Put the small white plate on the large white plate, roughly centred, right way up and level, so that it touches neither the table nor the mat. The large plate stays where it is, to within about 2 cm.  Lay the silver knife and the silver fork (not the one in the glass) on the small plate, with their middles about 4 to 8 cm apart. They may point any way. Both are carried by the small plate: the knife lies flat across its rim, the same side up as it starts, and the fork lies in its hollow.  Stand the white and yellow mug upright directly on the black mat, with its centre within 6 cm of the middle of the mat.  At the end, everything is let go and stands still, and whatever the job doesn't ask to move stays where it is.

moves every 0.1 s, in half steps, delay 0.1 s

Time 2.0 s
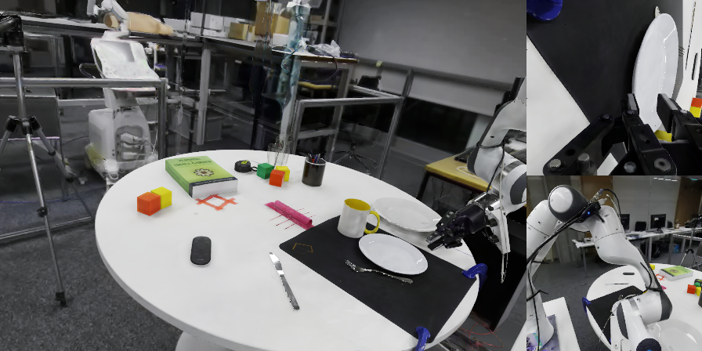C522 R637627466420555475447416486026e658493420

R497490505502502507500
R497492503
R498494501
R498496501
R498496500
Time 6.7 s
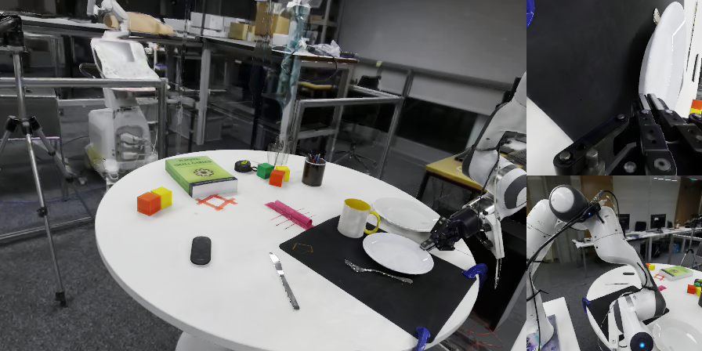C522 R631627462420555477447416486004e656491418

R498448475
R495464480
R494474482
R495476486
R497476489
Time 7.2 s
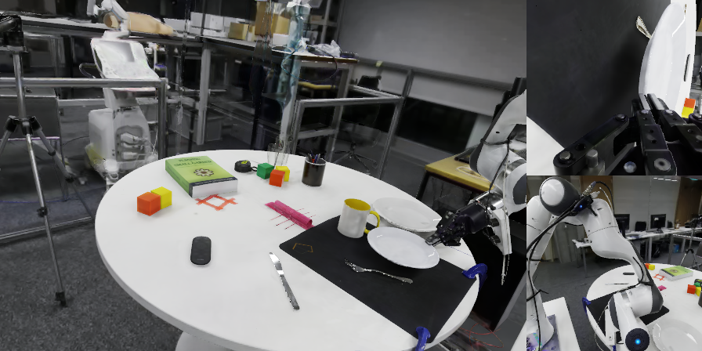C522 R632623460419554477448416486004e659487415

R496478493
R497480495
R499488498
R500496500
hold
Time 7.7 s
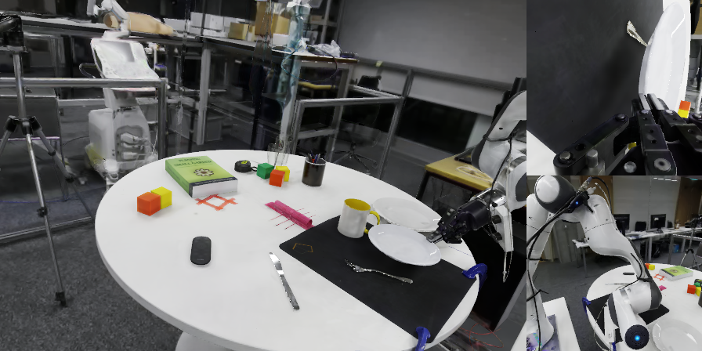C522 R631620458418553476449415485004e660485413

R503506503
R503506503
R503506503
R501504502
R501504502
R500504502
R500504502
R500504500
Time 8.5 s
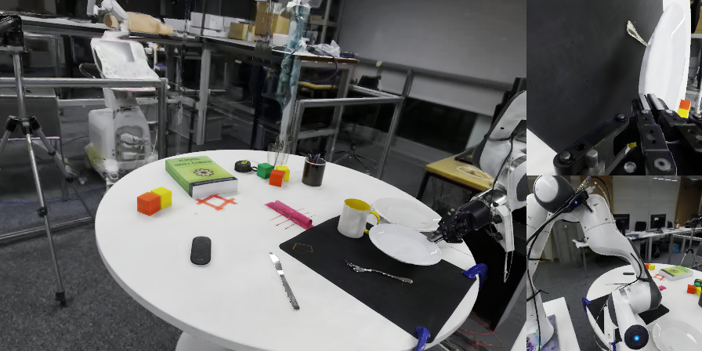C522 R631620459418553477449415486004e661484413

R500504500
R511504507500502500496
R524504512
R557504527500508498496
R586502542500512498496
R611500567500518498496
R621498586500522500496
R613496611500524502496
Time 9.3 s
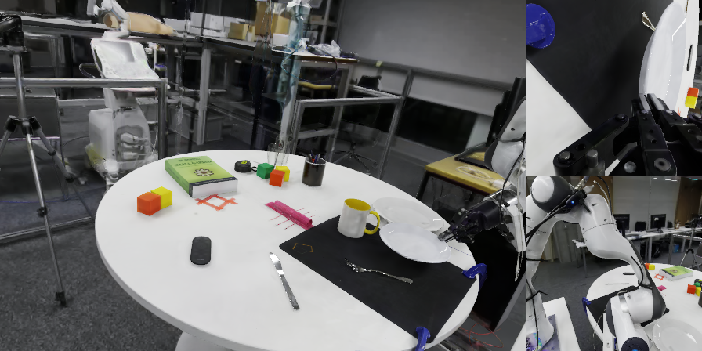C522 R647621467418556485445417490004e666486417

R601498626498522501496
R575500653498522501496
R554502672498522501496
R530506687497524503496
R513508695497522503496
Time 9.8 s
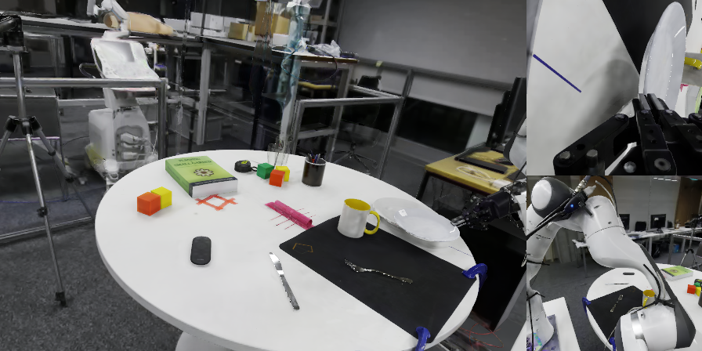C522 R664619494418558500442418499004e673494425

R504516684497522503496
R502524674499520504496
R500546626499514504496
R498564584499506504496
R495568546
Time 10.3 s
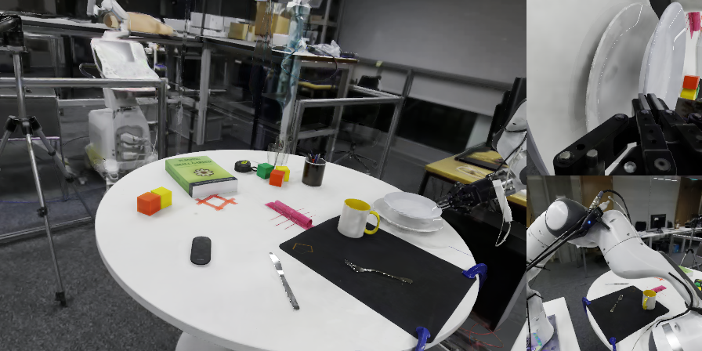C522 R666622520419557510443418507004e675505433

R491562527
R489540520
R489520518
R488506516
R488504514
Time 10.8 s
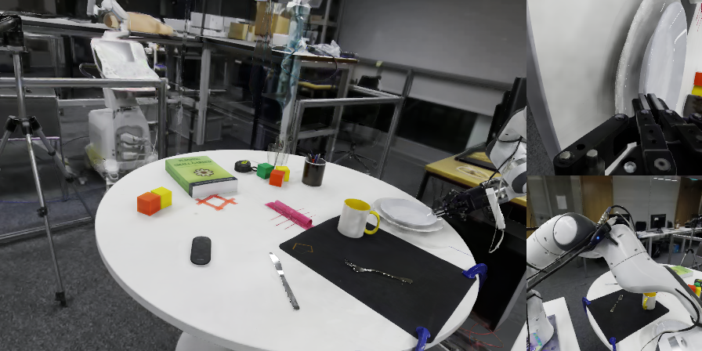C522 R667629523419557509443418508004e676512437

R489506510
R489506510
R490506508501500502514
R493504504501500502509
R496504501500500500508
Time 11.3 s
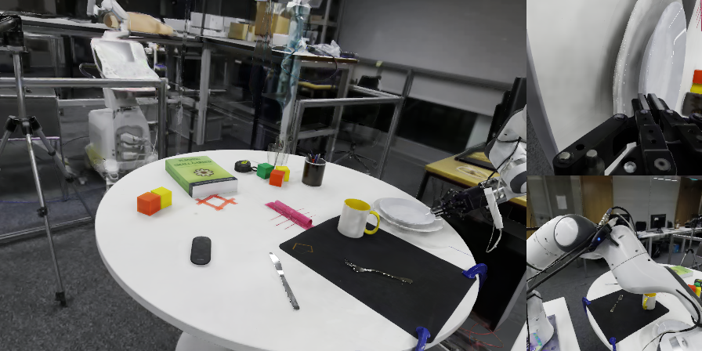C522 R666629524418556510444417507014e676513437

R497504497
R499502496
R499500496
R499500496
R499500496
R499500496
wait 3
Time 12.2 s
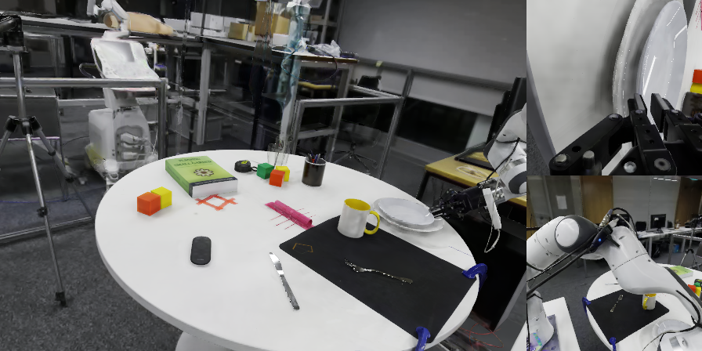C522 R665629524418557510444418507013e676514437

hold
hold
hold
R512492495
R522484495
R534468494502496499522
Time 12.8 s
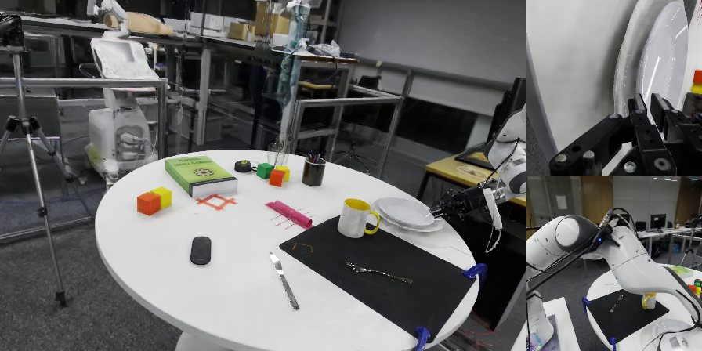C522 R666629524418557510444418508013e676513437

R543452492503494497522
R520428478509480488518
R493408463516466479510
R447420431525446467500
R413438402533432459500
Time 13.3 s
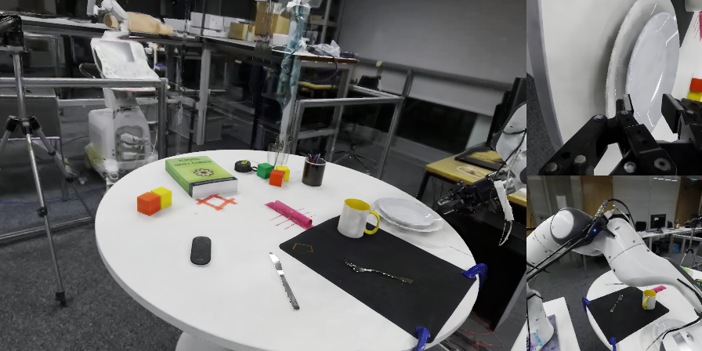C522 R670619521422563502437422496035e673506432

R387466375536426453500
R375484356539424450500
R374490345539424450500
R378486338541424452500
R383482339542424455500
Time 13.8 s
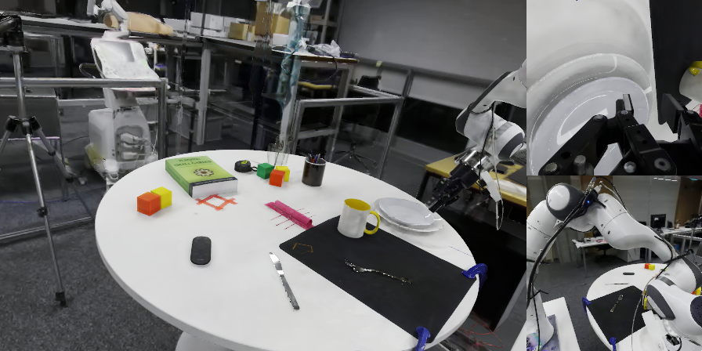C522 R645616498449584484431448450035e657489415

R387476340542422457500
R388474344542422457500
R387472350541420459500
R385480356541422459500
R382486363543422461500
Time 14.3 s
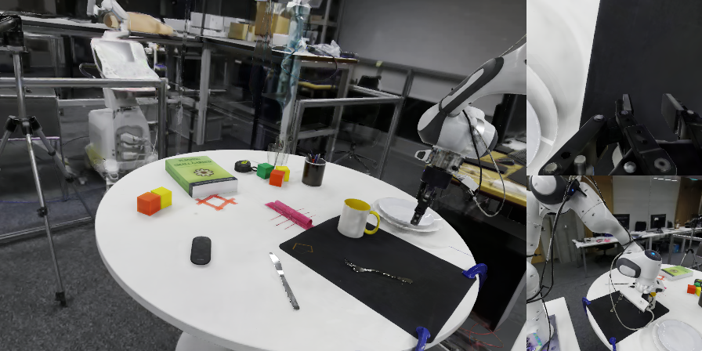C522 R621616469486598486456482412035e649476391

R378508369533444473500
R375524374524464487500
R390538396515482498500
R407546419512490501500
R433540454510496502500
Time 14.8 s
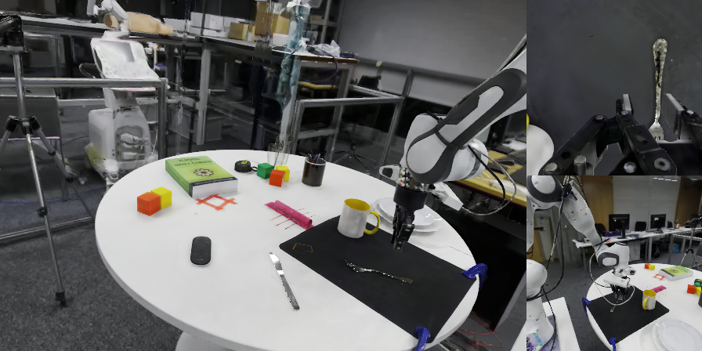C522 R599622442502600496479496402035e645473378

R448532477510498502500
R464518497509500504500
R471506509509500506500
R474498514507500506500
R475494517507500506500
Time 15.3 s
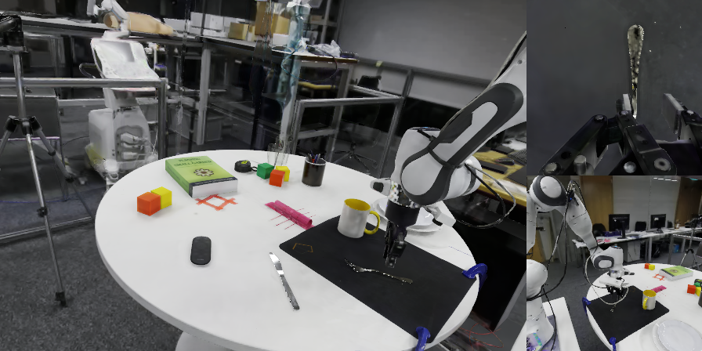C522 R596627437503600497479498402035e641475377

R475494517507500506500
R475494517507500506500
R479496511505500505500
R486498507
R492500506
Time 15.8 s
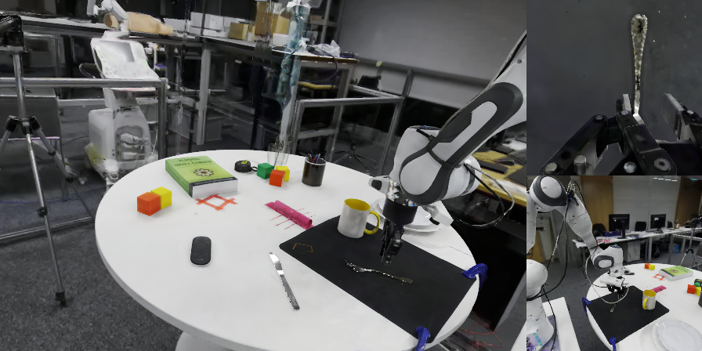C522 R593626438500600500480500402035e640476377

R499502506
R501502504
hold
hold
hold
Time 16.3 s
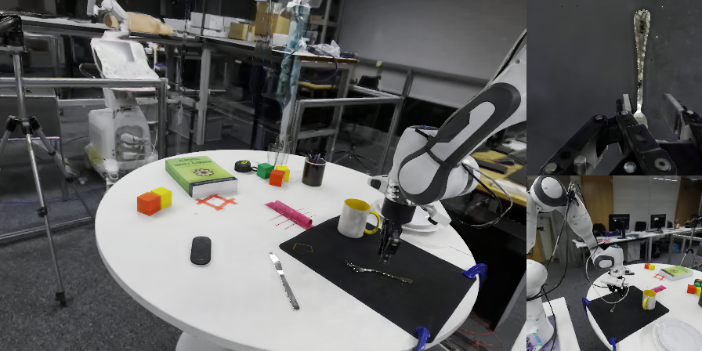C522 R593626439500600500479500402035e640476378

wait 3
R500510500
R498522501500498500500
R497544503
R499560506
R500562506
R502554507
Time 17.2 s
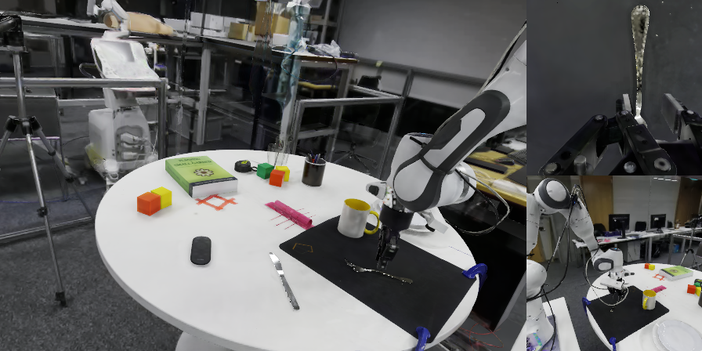C522 R592633438500600500478500402035e636479379

R500534508
R498516508
R499504506
R499498504
hold
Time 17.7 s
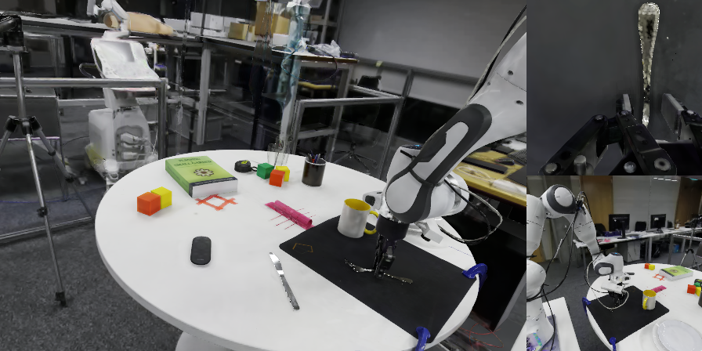C522 R592637439501600500478500402035e632482381

hold
R500498500500496500465
R500498498500498500465
R500498498500500500469
R500498498500500500478
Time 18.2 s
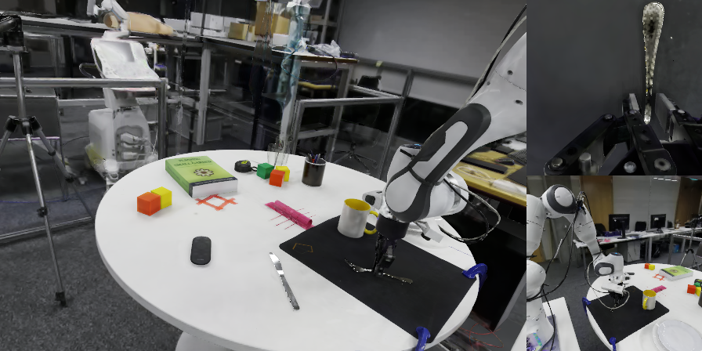C522 R592637439500600500480500402013e632482381

R500498498500500500487
R500498498500500500494
R500498498500500500494
R500498498500500500494
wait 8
R500486498
R500474498
R500444498
R505420497
